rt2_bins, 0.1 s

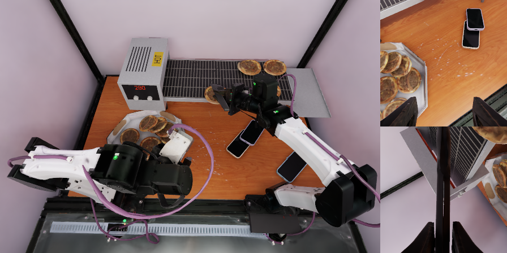R 330 -76 301, 57 76 -31, -52 4 -85, 14. L 78 42 318, 62 -38 -68, -54 -84 -3, 49. Camera -147 1 851, 52 2 -85, 2 -100 -2

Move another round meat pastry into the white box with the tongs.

0 119 132 125 125 120 120 255 128 128 128 128 128 128 115
